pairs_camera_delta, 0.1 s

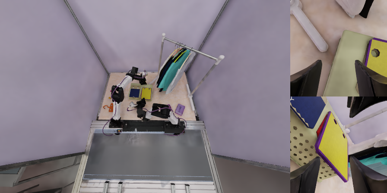R -31 37 946, -7 -88 47, 47 -45 -76, 50. L 9 -179 1023, 87 11 48, 15 87 -48, 54. Camera 962, -3 -47 -88

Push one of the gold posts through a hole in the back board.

R: position x=+1 y=+3 z=+2 rotation rx=+1.9 ry=+8.7 rz=-5.7 grip=-8 | L: position x=-18 y=-2 z=-14 rotation rx=-1.7 ry=-0.5 rz=+0.0 grip=-17
